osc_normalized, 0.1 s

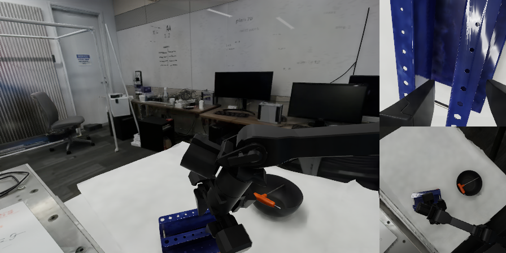R 488 272 120, 42 4 -91, -86 32 -38, 37. Camera 250 522 475, 71 -63 -32, -67 -74 -3

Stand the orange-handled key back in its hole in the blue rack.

[-0.007, -0.026, 0.006, -0.058, 0.006, 0.104, 0.16]
